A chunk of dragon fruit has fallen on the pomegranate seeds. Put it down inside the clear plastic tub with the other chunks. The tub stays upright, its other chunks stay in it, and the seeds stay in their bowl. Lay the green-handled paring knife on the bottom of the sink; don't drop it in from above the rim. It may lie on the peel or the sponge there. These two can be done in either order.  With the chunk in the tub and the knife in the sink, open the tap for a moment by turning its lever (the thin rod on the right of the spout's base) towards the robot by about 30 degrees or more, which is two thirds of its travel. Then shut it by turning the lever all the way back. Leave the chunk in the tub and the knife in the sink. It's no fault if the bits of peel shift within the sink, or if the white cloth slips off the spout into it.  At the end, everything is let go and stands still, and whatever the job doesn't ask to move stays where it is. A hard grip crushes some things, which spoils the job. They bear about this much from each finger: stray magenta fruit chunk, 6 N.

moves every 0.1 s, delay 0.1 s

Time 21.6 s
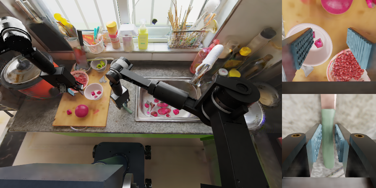C564 R470688312500600500568500573019 L407650318500600500400500491048 E500548

R510487502
R520473504501499499490
R535468508502499498490
R544469509503499498490
R548470509503499498490
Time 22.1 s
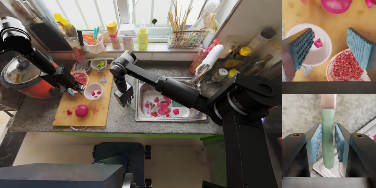C564 R482676315502600503567497575019 L407650318500600500400500490048 E500548

R550469510502499497490
R549468510502499497490
R548468509503499498490
R549468510503499498490
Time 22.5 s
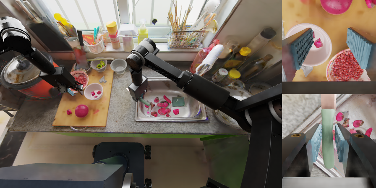C564 R503663318505600507564492576019 L407650318500600500400500490048 E500548

R549469510502499498490
R541474508502499498490
R533479507
R517488503
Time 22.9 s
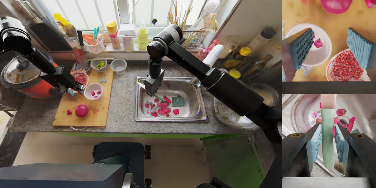C564 R520652321508599509562488578019 L407650318500600500400500490048 E500548

R505496501
hold
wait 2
R501508503
R506528510501501500490
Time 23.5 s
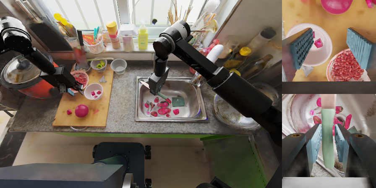C564 R522651322508599509563488577019 L407650318500600500400500491048 E500548

R513555517502502500490
R520577518503501499490
R527592513502500498490
R532598504502499497490
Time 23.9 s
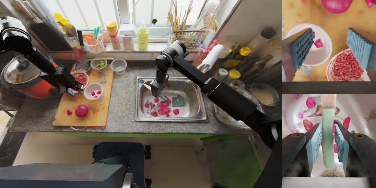C564 R529681329509599513563484576019 L407650318500600500400500491048 E500548

R533596493501498496490
R531583486501496496490
R525567482500496497490
R516541486500497498490
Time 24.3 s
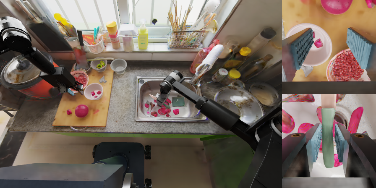C564 R540713326513598516559480578019 L407650318500600500400500491048 E500548

R505516494
R501503498
hold
hold
